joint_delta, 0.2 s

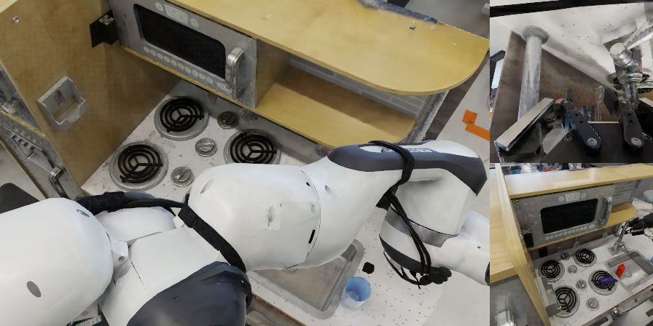R joints -23 87 -24 -42 85 106 -123, 742 -246 106, 45 65 -61, -83 56 0, 48. Camera 215 -306 897, 44 30 -84, 56 -83 0

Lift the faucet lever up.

R497504504510493503506500
